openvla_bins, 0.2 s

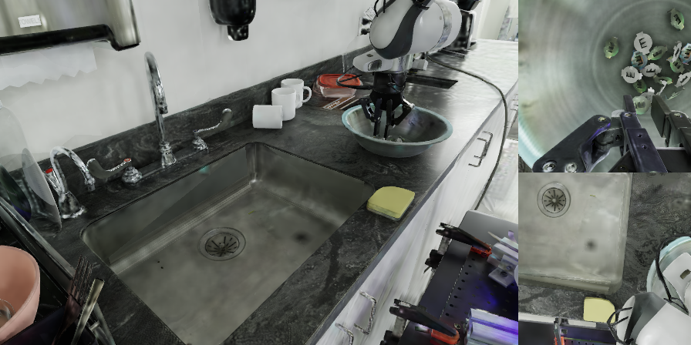R 325 -109 885, 5 86 51, 79 28 -55, 20. Camera 572, -3 -85 -52

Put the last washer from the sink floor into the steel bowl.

128 130 129 128 128 128 0
